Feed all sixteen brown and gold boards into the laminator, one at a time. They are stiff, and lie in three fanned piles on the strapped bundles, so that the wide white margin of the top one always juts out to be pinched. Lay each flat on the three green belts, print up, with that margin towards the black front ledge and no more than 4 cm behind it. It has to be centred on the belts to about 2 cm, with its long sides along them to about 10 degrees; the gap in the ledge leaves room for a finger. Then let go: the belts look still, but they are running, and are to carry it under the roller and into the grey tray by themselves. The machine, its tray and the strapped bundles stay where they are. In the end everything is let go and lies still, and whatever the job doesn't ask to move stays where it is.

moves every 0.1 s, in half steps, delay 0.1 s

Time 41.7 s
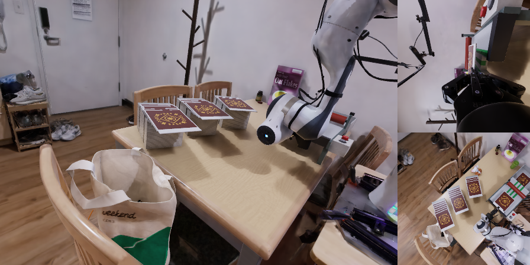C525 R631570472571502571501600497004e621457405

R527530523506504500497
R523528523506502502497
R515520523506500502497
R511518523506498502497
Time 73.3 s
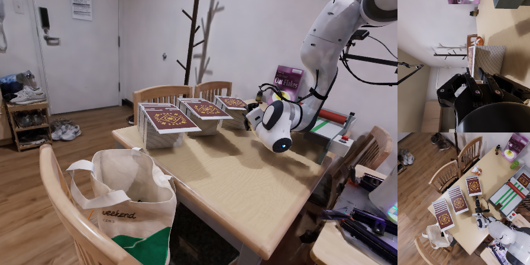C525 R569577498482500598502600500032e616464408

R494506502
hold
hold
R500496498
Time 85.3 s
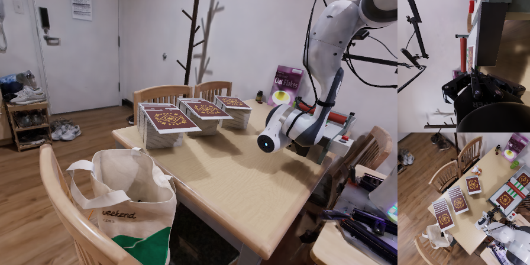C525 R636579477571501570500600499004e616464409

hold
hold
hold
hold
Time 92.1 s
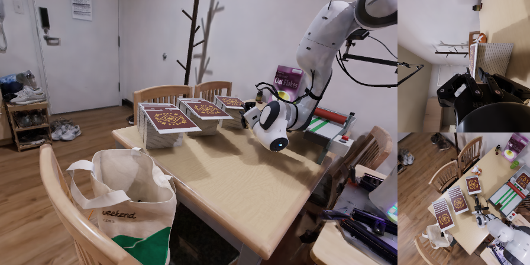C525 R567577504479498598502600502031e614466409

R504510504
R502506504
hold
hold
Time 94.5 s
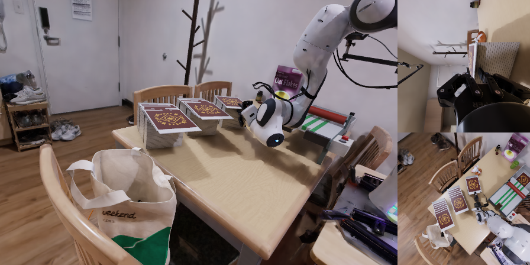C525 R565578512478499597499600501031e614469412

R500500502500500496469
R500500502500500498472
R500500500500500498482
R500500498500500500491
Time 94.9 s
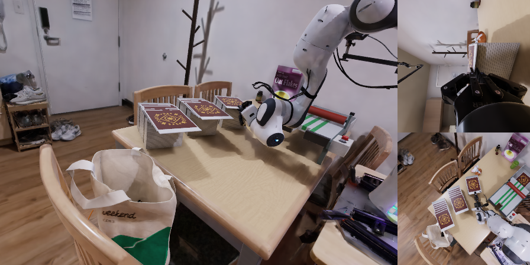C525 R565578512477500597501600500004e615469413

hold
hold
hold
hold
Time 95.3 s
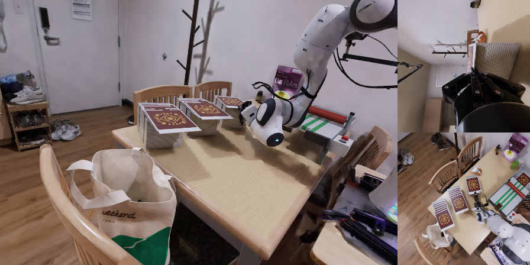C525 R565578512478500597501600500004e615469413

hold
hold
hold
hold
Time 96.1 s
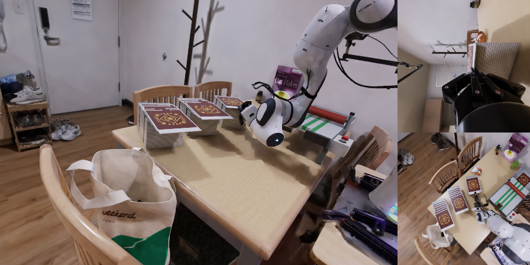C525 R565578512477500597501600500004e615468413

R505450484
R507456484
R511466485
R513476489
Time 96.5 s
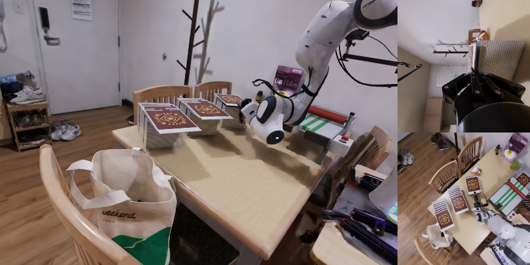C525 R564574511477499597500600501004e616466412

R512484491
R512488493
R510488494
R510488494
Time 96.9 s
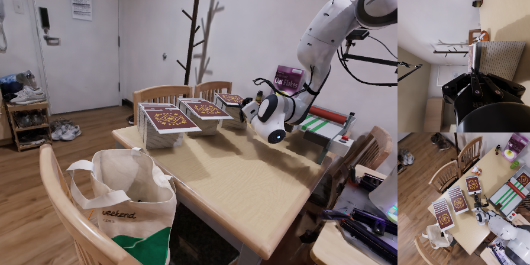C525 R565574511477499597501600501004e617465411

R506490496
R504494498
R504498500
hold
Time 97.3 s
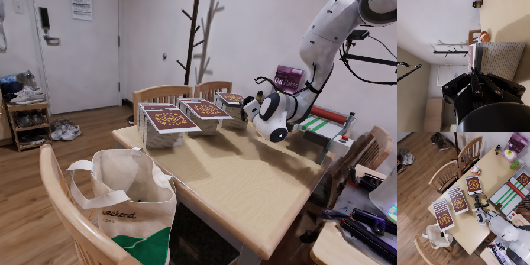C525 R565572510477500597501600500004e618463411

hold
hold
hold
hold
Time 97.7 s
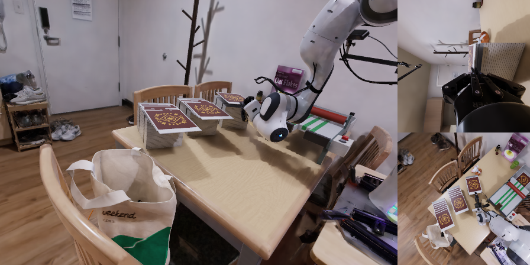C525 R566572510477500597501600500004e618463410

hold
hold
hold
hold
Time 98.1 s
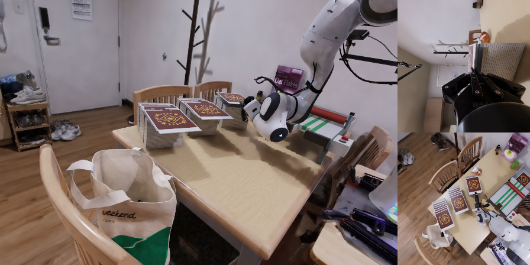C525 R566572510477500597501600500004e618463410

hold
hold
hold
hold
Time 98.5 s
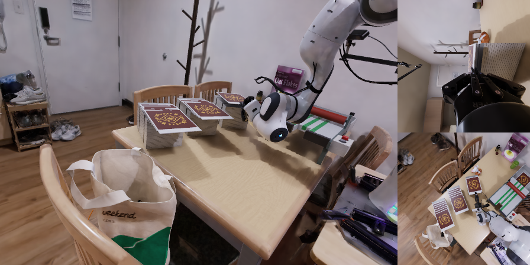C525 R566572510477500597501600500004e618463410

hold
hold
hold
R521492487500512502497
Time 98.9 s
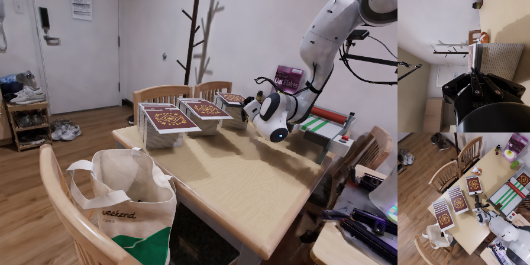C525 R566572510477500597501600500004e618463410

R543484472502522502497
R560478457502528502497
R569468443504530500497
R579462436504532500497
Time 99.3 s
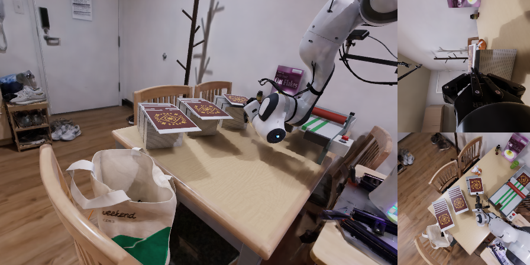C525 R573573507491501600499600499004e617463408

R585458432504532498497
R587458432504534498497
R587458432504534496497
R585460434502534496497
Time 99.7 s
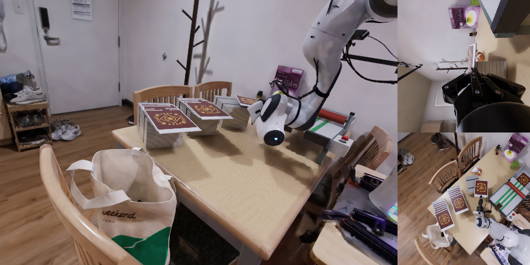C525 R584571499510500600498600500004e617460405

R585460434502532496497
R585460436502532496497
R587458438502532494497
R587460438502534494497
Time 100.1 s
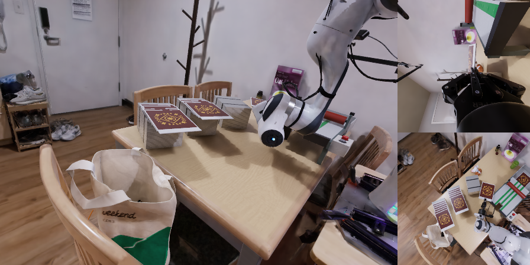C525 R596569490528501596498600500004e618458402

R587462438502534494497
R585464440502534494497
R585466440502532494497
R587470442500534494497
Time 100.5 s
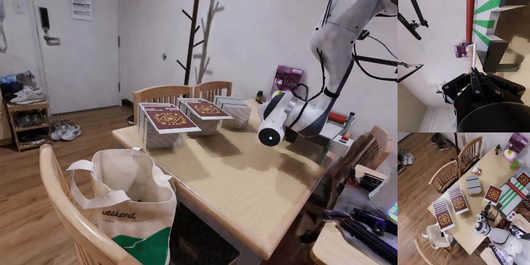C525 R609567482546501589498600500004e619456401

R589472444500534494497
R589480450500534494497
R590486454500534494497
R588502468500532494497
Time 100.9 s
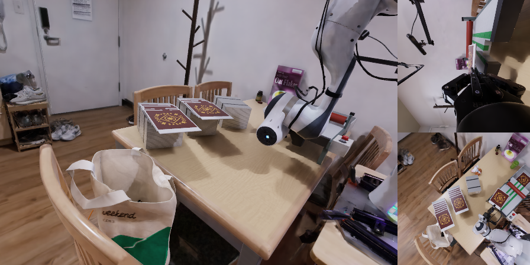C525 R621568475562501579499600499004e619456401

R583516484500528496497
R564516495502520496497
R550522508504512496497
R535524514504506498497
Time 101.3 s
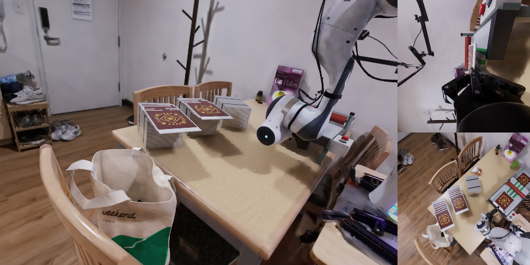C525 R631571473570501571500600498004e619458403

R527526517
R519526519
R513520519
R509518518
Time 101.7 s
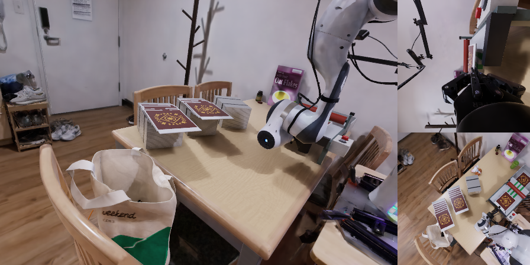C525 R634574474572500569501600499004e617461405

R505516520
R505516520
R505518520
R505518520
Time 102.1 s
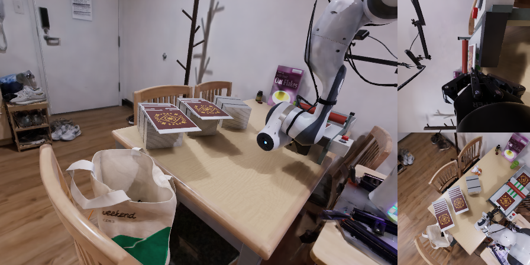C525 R635577474573500569501600499004e616463407

R503516520
R501510518
R501506516
R501502516
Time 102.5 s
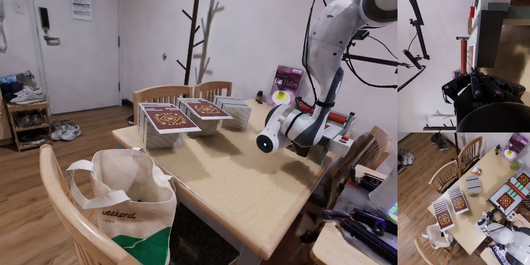C525 R636579475573500569501600499004e615464408

R501500516
R501500512
R502500506
hold
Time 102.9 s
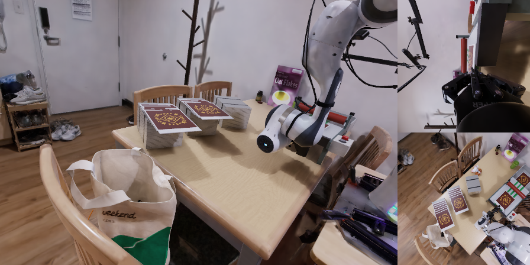C525 R636579477572500570501600500004e616464408

hold
R498500496
R498500496
hold
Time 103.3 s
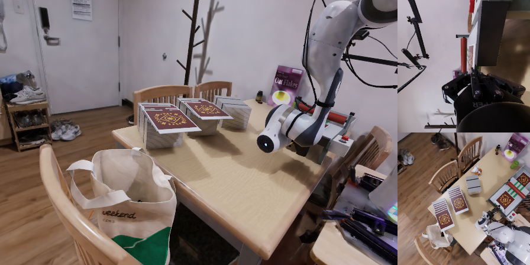C525 R636579477571500570500600500004e616464409

hold
hold
hold
hold
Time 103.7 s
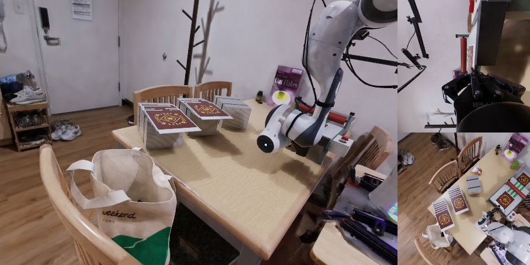C525 R635579477571500570500600499004e616464409

hold
hold
hold
hold
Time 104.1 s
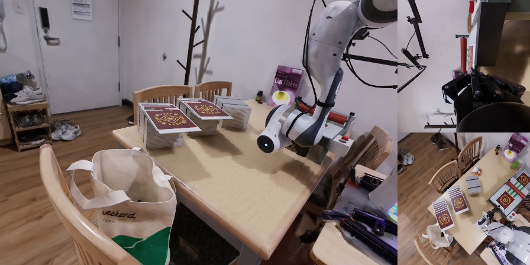C525 R636579477571500570500600499004e616464409

hold
hold
hold
hold
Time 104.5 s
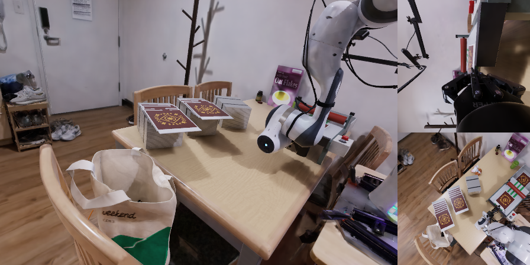C525 R636579477571500570500600499004e616464409

hold
hold
hold
hold
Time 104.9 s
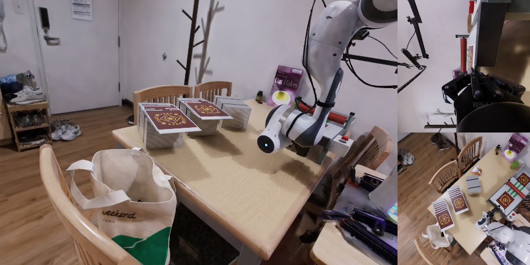C525 R636579477571500570500600499004e616464409

R500498500500500500527
R500498500500500500527
R500498500500500500525
R500498500500500500516
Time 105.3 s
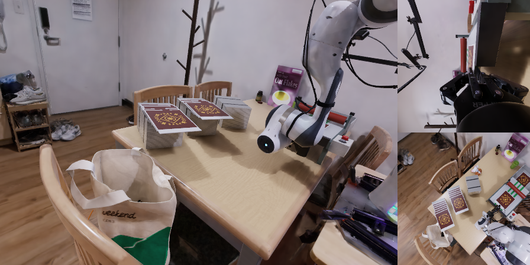C525 R636579477571500570500600499023e616464409

R500498500500500500508
hold
hold
hold
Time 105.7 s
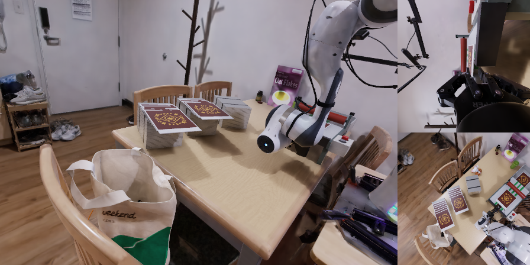C525 R636579477571500570500600499031e616464409

hold
hold
hold
hold
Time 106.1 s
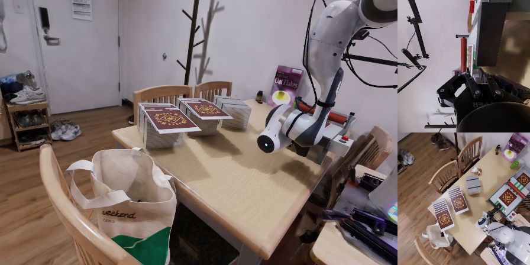C525 R636579477571500570500600499031e616464409

hold
hold
hold
hold
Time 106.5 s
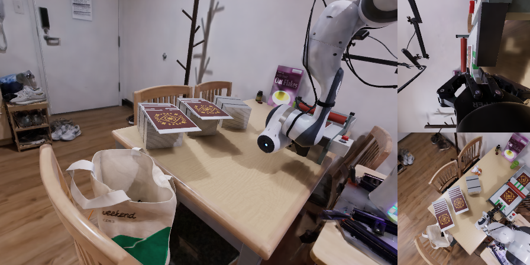C525 R636579477571500570500600499031e616464409

hold
hold
hold
hold
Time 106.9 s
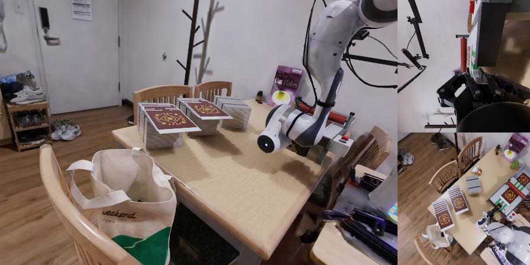C525 R636579477571500570500600499031e616464409

hold
hold
hold
hold
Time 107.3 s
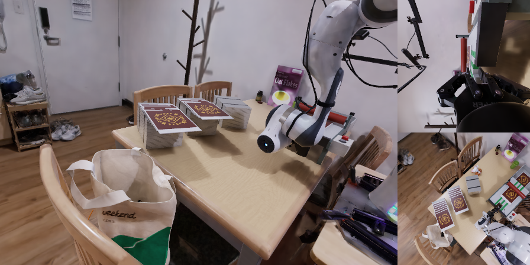C525 R636579477571500570500600499031e616464409

hold
hold
hold
hold
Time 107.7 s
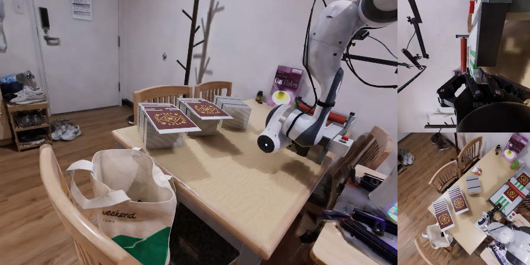C525 R636579477571500570500600499031e616464409

hold
hold
hold
hold
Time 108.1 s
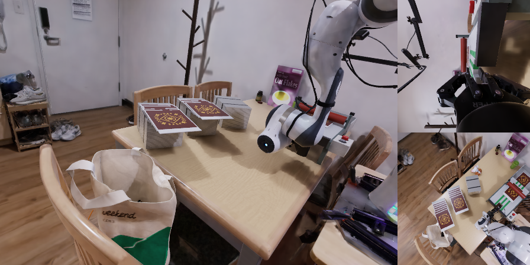C525 R636579477571500570500600499031e616464409

hold
hold
hold
hold
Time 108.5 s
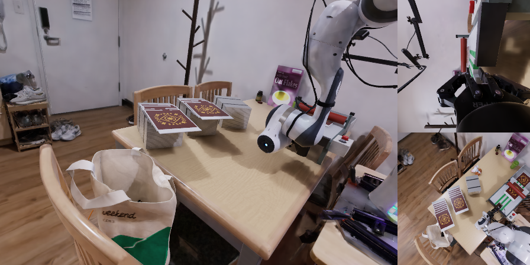C525 R635579477571500570500600499031e616464408

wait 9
R491492490
R479486479
R466466462
R458450450
R447442441500498498500
R439442439498494498500
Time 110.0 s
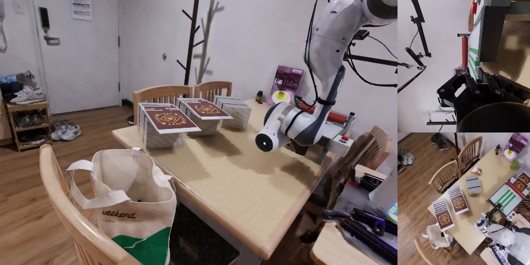C525 R629574473570500572500600500031e617461405

R433452441498486498500
R431460443498480498500
R428470448498474498500
R424476452498470498500
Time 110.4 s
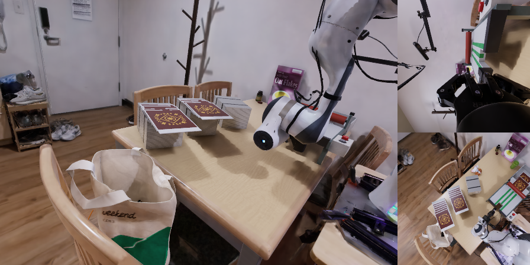C525 R619569466563501578500600499031e617457399

R418482462500466498500
R413486468500462498500
R411490472500460498500
R411494472500458498500
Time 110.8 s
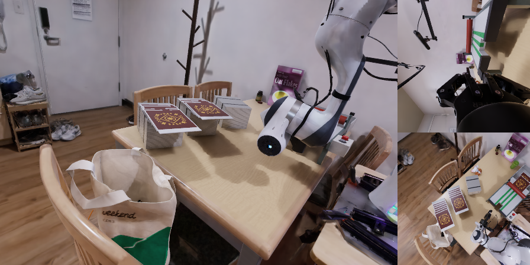C525 R604566460546501589500600499031e617455393

R411498472500458498500
R409502472498458498500
R409506472498458498500
R407510471496458498500
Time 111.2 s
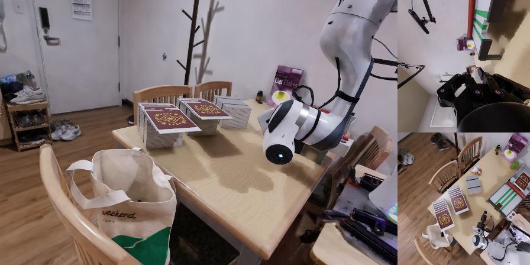C525 R590565457526499597500600500031e617454389

R409514472496458498500
R407516471496460498500
R409518472496460498500
R407522473496460498500
